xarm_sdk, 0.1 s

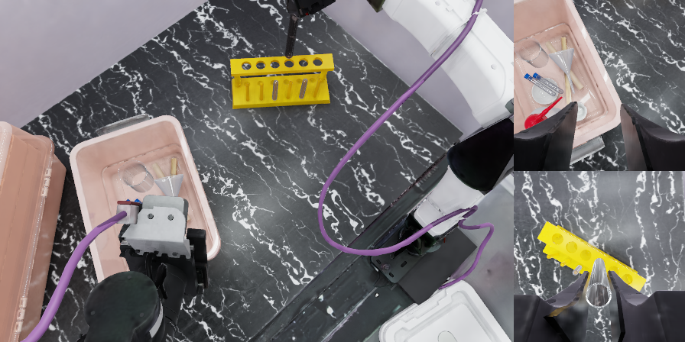R 466 -359 267, 71 -9 -70, -12 -99 0, 18. L 270 40 269, 61 -61 -51, -70 -71 0, 44. Camera 152 6 776, 23 -20 -95, -66 -76 1
right.set_servo_cartesian([465.9, -359.4, 266.6, 179.8, -45.3, -6.8])
right.set_gripper_position(167)
left.set_servo_cartesian([269.7, 39.9, 269.5, 179.5, -59.1, -44.4])
left.set_gripper_position(409)

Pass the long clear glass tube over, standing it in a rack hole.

right.set_servo_cartesian([459.4, -358.3, 259.8, 179.5, -46.1, -6.5])
right.set_gripper_position(0)
left.set_gripper_position(413)
